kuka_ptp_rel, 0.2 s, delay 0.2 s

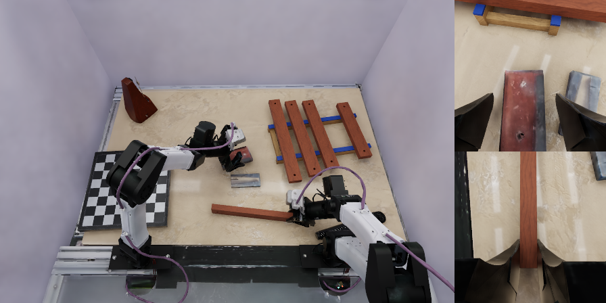R joints 1 56 13 -34 -54 -75, 127 -183 32, 11 81 -57, 99 -13 1, 20. L joints -32 113 57 22 34 22, 365 -17 60, 30 -84 -46, -95 -32 -3, 86. Camera -159 -1 963, 51 2 -86, 0 -100 -3

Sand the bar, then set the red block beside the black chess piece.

R: GRIP(0.0)
L: PTP_REL {A1 0.00, A2 -0.07, A3 -0.02, A4 -0.01, A5 0.00, A6 0.00}
L: GRIP(87.0)
